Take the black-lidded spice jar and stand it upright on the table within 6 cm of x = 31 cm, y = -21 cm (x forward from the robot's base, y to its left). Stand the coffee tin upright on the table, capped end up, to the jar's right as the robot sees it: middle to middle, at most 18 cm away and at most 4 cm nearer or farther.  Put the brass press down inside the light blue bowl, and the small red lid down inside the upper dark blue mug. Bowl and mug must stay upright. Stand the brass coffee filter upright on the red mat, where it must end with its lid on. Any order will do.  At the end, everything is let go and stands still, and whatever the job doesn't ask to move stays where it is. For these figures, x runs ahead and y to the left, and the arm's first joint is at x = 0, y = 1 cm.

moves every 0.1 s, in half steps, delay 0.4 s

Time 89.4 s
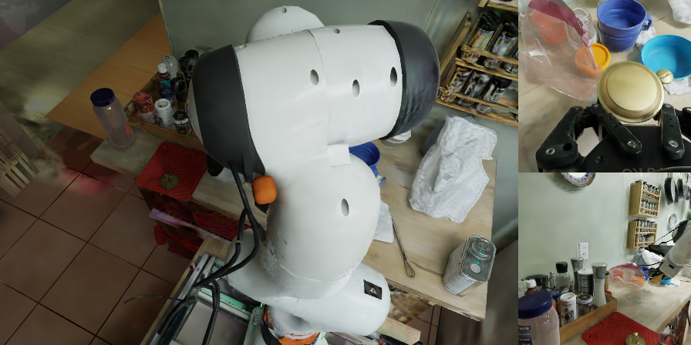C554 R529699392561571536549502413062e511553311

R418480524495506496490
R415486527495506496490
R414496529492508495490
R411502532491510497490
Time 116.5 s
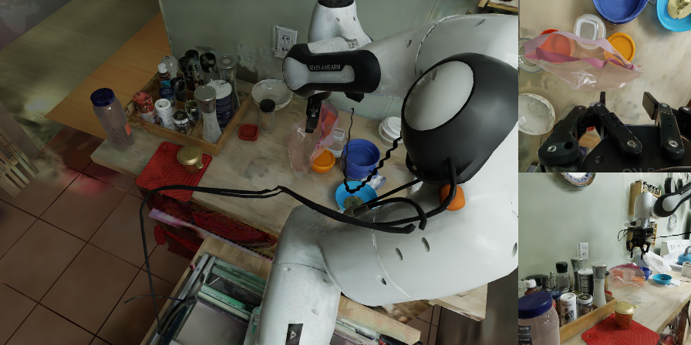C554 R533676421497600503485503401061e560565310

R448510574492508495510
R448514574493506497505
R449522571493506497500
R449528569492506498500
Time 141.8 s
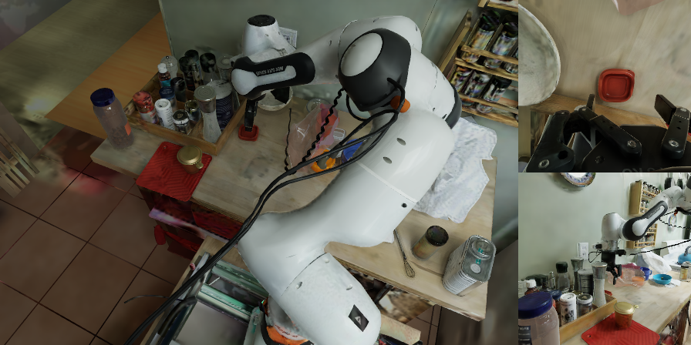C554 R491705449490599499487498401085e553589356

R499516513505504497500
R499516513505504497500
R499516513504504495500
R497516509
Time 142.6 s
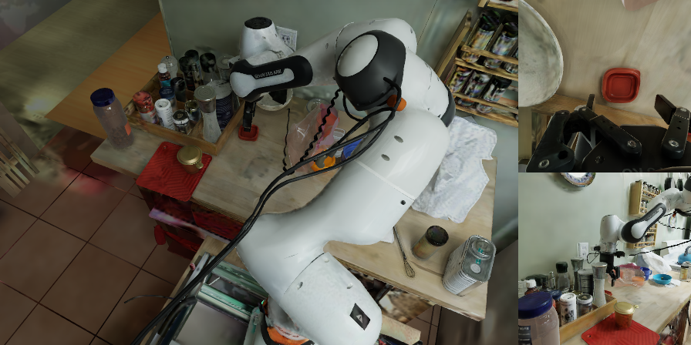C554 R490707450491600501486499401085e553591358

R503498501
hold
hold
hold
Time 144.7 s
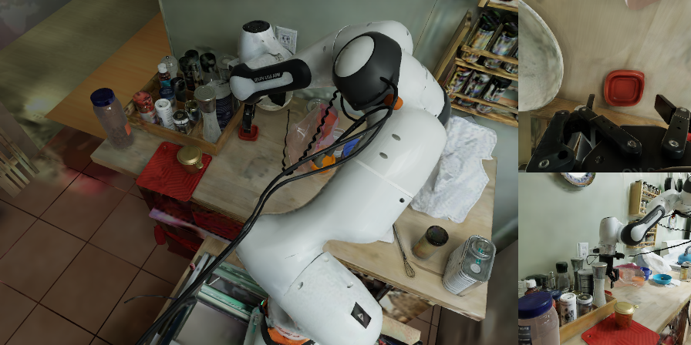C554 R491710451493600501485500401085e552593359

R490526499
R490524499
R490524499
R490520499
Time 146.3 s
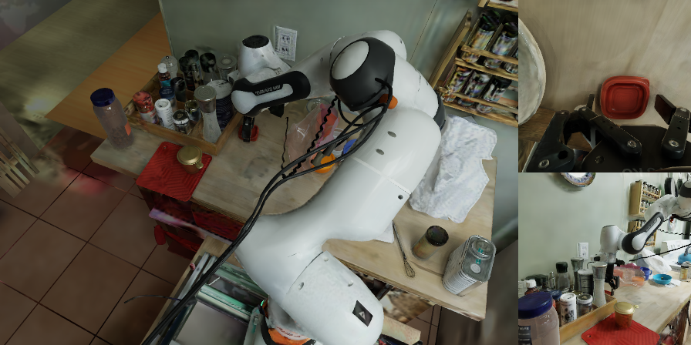C554 R490719450492600501485500401085e552597361

R503498501500502500460
R503498501500502500460
R503498501500500500462
R503498501500500500472
R503498501500500500476
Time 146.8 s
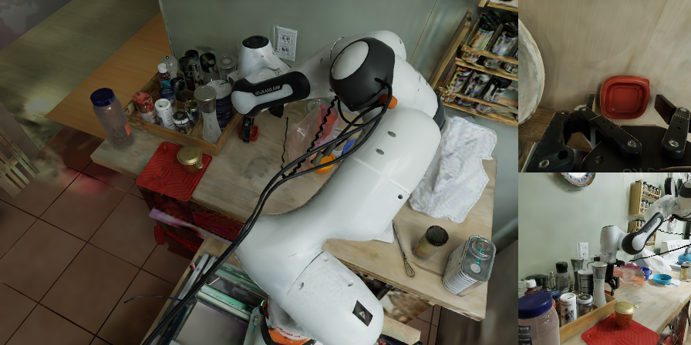C554 R489719450492600501485500401084e552597362

R503496501500500500476
R505480492500500500476
R506464487
R507436486
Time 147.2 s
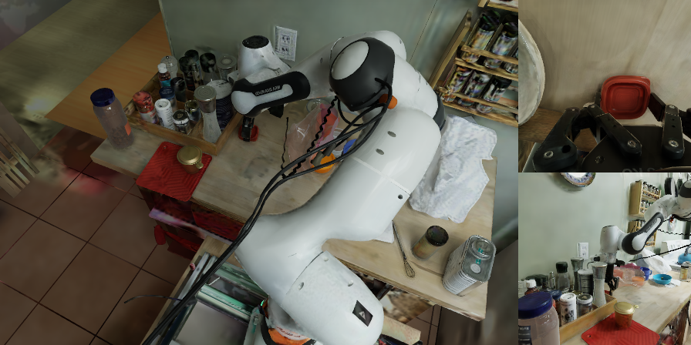C554 R489719450492600501484500401069e552597361

R510412482
R525402472
R540400462494502499490
R555408452492502498490
R565416446492502498490
R569424441492502498490e508424424
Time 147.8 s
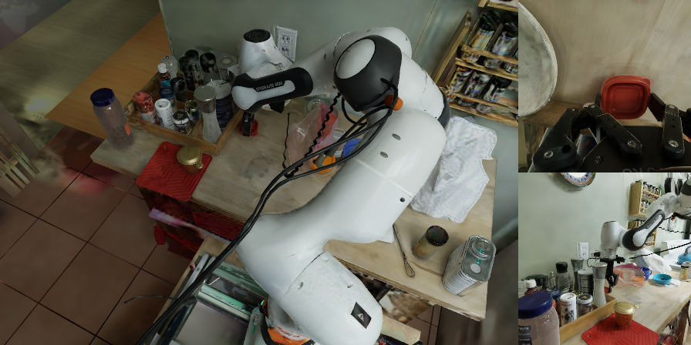C554 R490713451491599504484503401069e554594359

R570428438492502498490e502424422
R571430437492502495490
R571430437492502495490
R573434436492502495490
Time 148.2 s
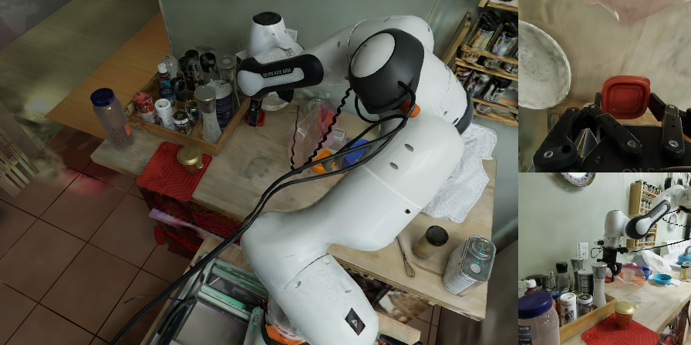C554 R496700449490599505480503402069e556586351

R574436438493502497490
R577440438493502497490
R577444438493502497490
R577448438492502498490
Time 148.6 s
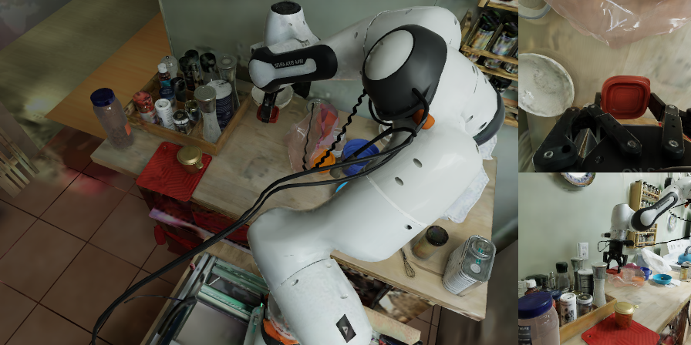C554 R507691444490599505476503403069e559579341

R578452440492500498490
R579456442492500498490
R580458443494502499490e483462430
R578462444494502499490e483464433
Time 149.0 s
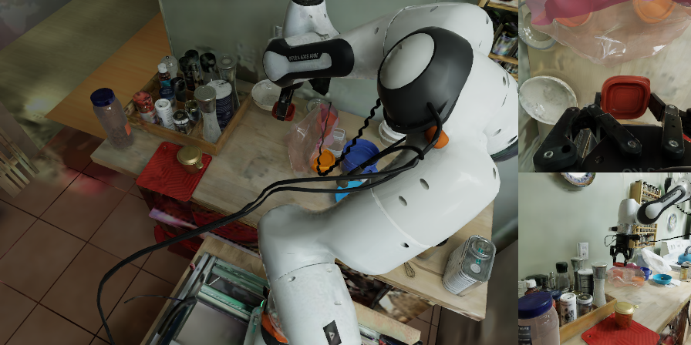C554 R518683439491599506472503404069e560573331

R580466443494502499490
R581472445493502500490
R581476448493502500490
R580482451494502502490
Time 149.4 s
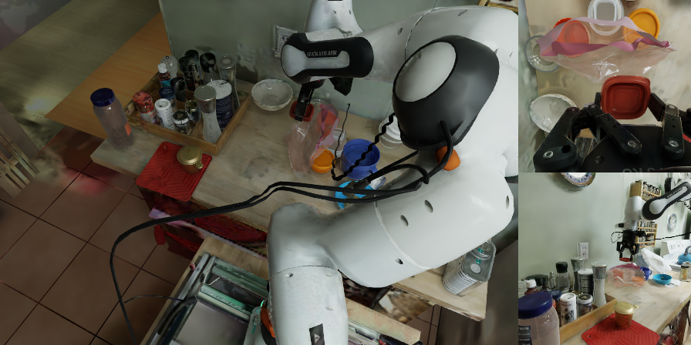C554 R531678433491599506468503405069e562570321

R578488452494502502490
R577496453494502502490
R575502454
R573512458495500503490
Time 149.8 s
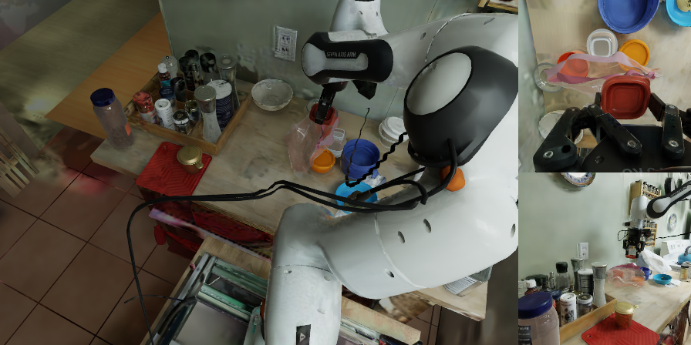C554 R544676428493600506464503407069e563568313

R575520461497500502490
R573534465497502502490e507504486
R570542472e512508492
R547530484
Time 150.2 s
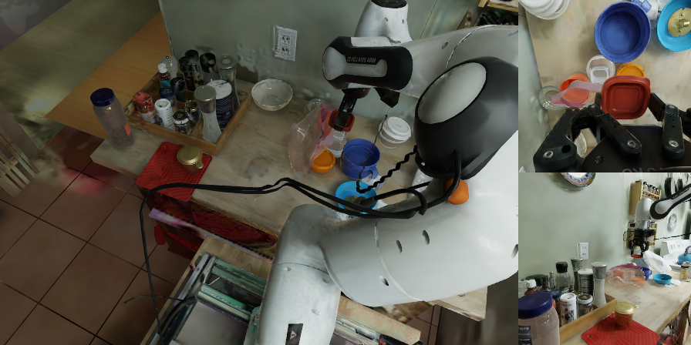C554 R557677422493600505460502408069e564568308

R535532492503498501490
R524534496
R521538499
R513528501
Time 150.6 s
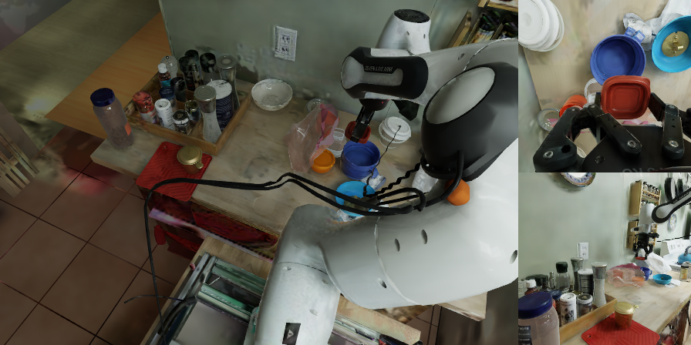C554 R569683416492600503456499410069e566568306

R505526504
R502522506503494501490
R499522506
R499520506
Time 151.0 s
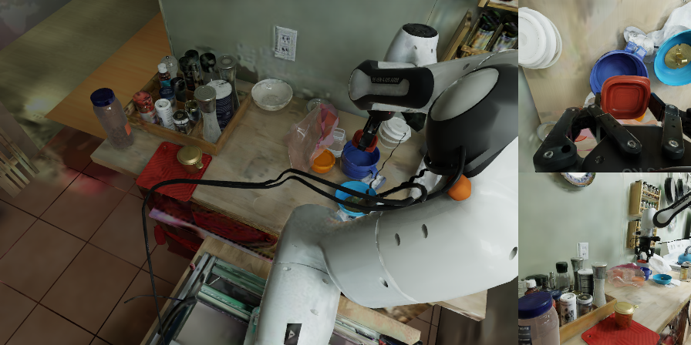C554 R574689414493600503455499411069e567570306

R499518506
R499516506
R499516506
R499514506
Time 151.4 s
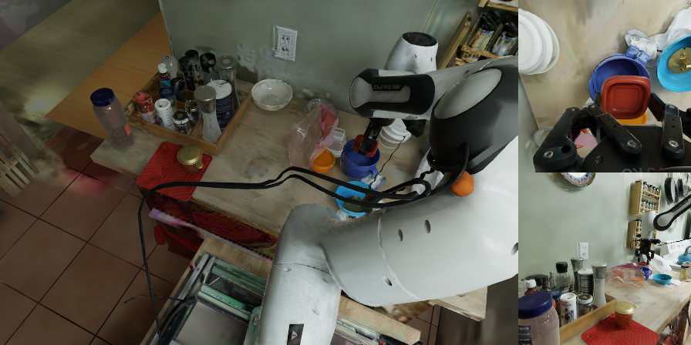C554 R575693414493600503456500410069e569571307

R497510507
R495504508
R495500508
R495498508
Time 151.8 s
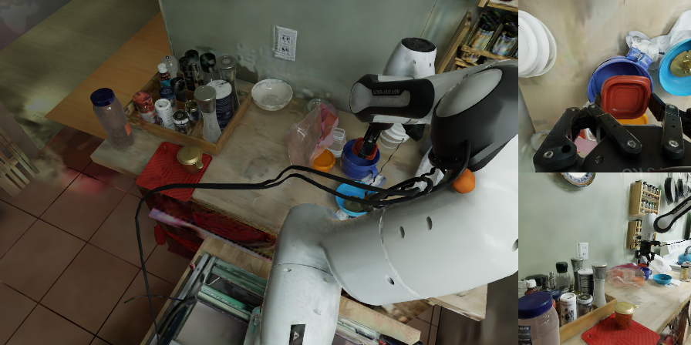C554 R575696413493600503456500410069e570572308

R495498508
R495498508
R497498507
R498498504
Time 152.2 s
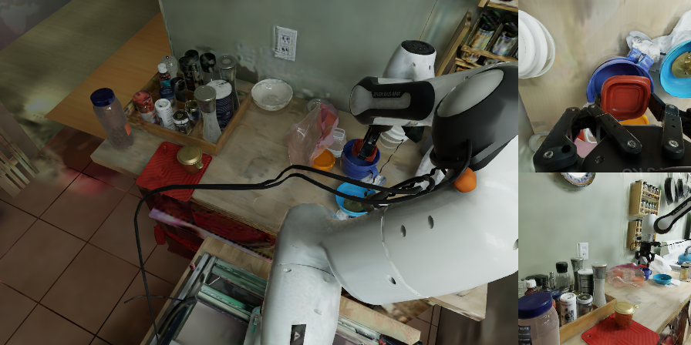C554 R575697413493600503457500410069e570572308

hold
hold
hold
R500514504
R502528506
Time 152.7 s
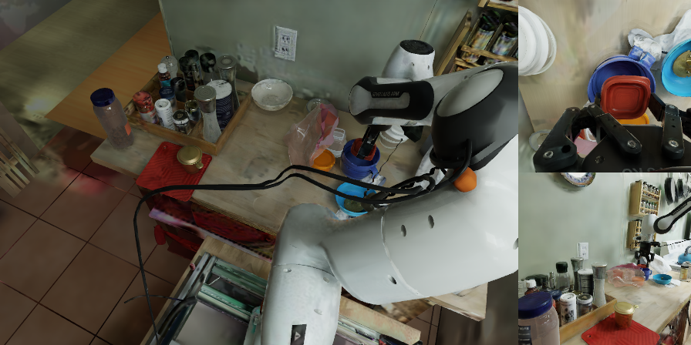C554 R574697414493600504457500410069e570572308

R502532506
R499532506
R499528506
R502524506
R502522506
R503520505
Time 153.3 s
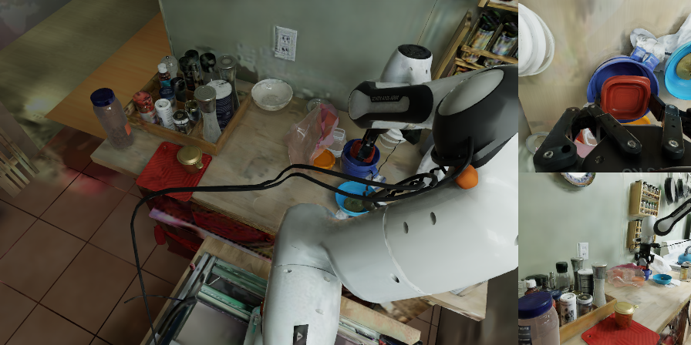C554 R574700414493600504458500409069e571574310

R503520505
R503520505
R503514505
R503508505
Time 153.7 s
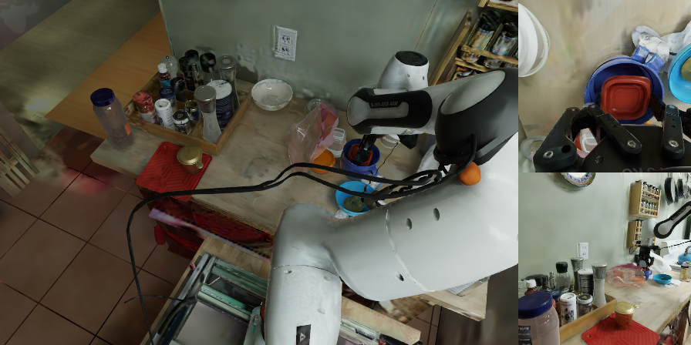C554 R574704414492600504459500409069e573575311

R504502507
R506500506
R505500504
hold
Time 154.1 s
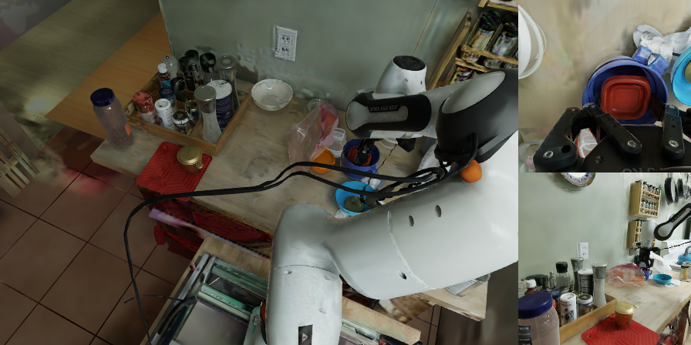C554 R573706414492600504459500409069e574576312

hold
hold
hold
R499500498498500501514
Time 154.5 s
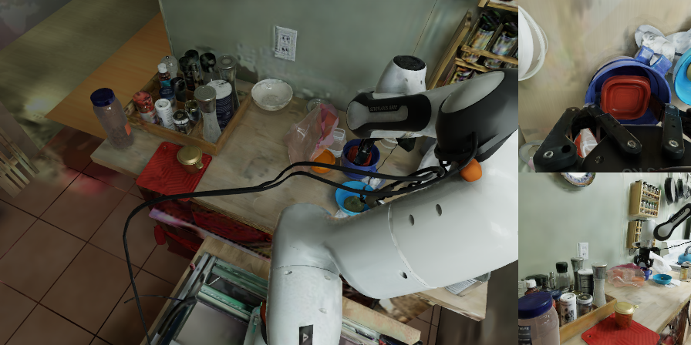C554 R574706415492600504458501409069e574577312

R499500498498500501507
R499500498498500501507
hold
hold
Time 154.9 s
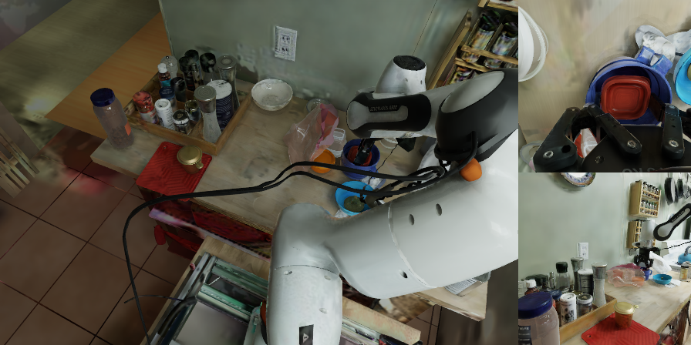C554 R574707415493600504457501410069e574577313

hold
R497484492498500501487
R494470487498500501487
R494446487498500501489
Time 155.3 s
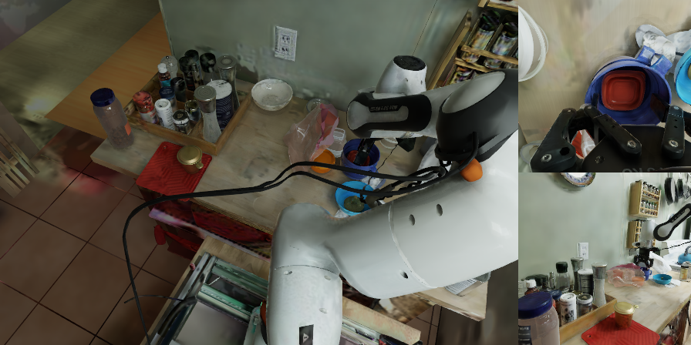C554 R574707415492600504457501410075e574577313

R495424484
R498410482
R500406478
R502406477497498499505
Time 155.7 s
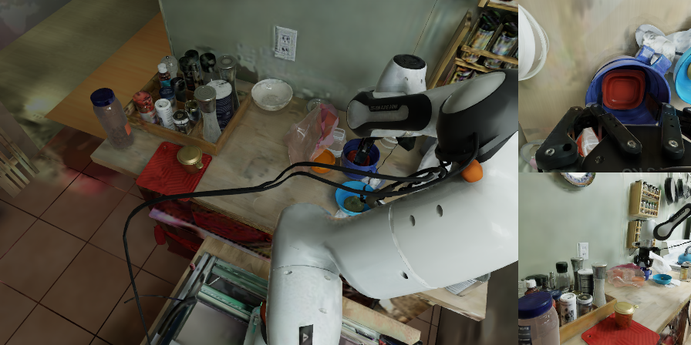C554 R574705415492600504457501410063e574577312

R499410477496496498505e438446466
R500410478496496498517e440450470
R502412482496496498513
R506412487496496498518
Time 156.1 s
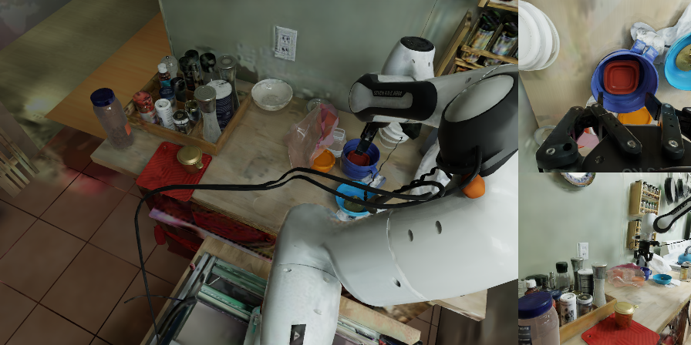C554 R573693416491599505455501410063e571573307

R509414492496496498509
R509440492497496499507
R505464490
R503486486
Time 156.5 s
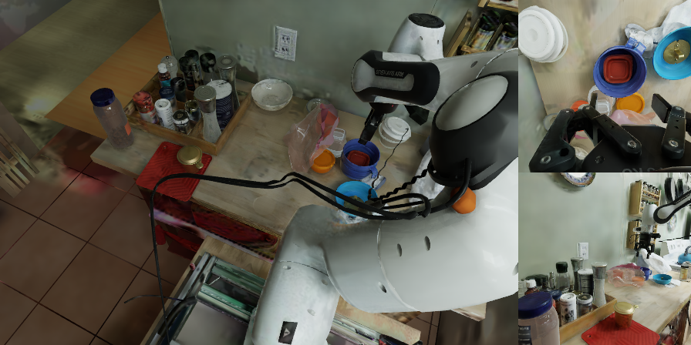C554 R573680416492600505455501411079e567569302

R502494484496496500500
R502494484
R500494486
R504494488
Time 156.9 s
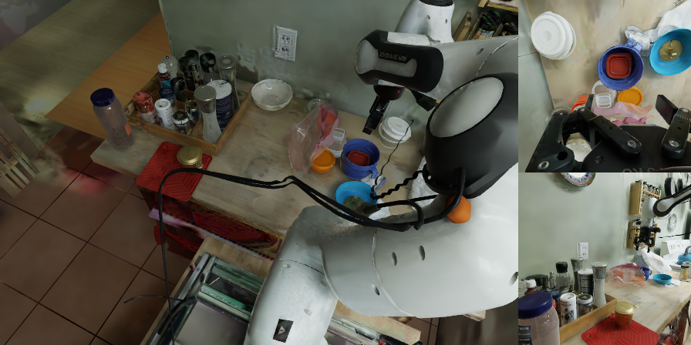C554 R574672417493600505455501411087e564567300

R503494491
R501498494
hold
hold
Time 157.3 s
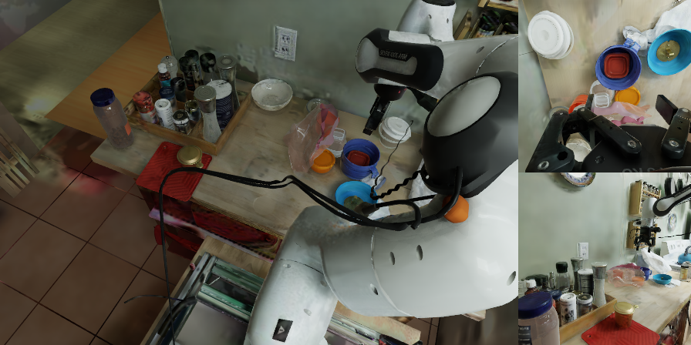C554 R574672416492600504456500410087e564566300

hold
R497504499
R497504499
hold
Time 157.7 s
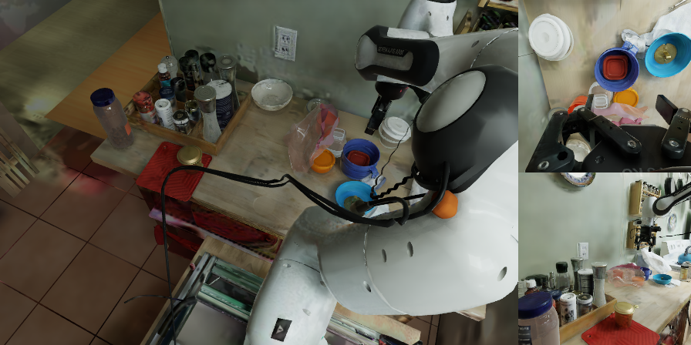C554 R574671415493600503457500410087e561565301

hold
hold
hold
hold
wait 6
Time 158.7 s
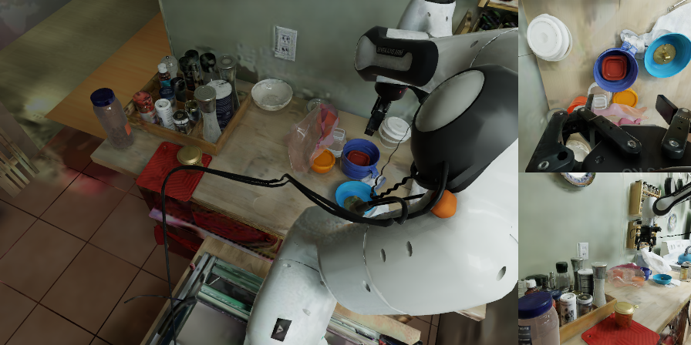C554 R574671414493600503457499410087e561565301

hold
hold
hold
hold
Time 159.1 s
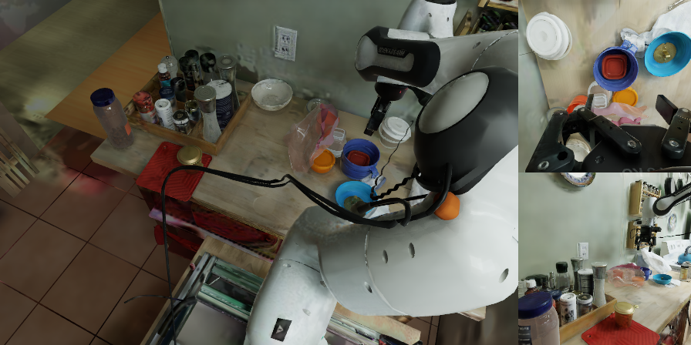C554 R574671414492600503457499410087e562565300

done
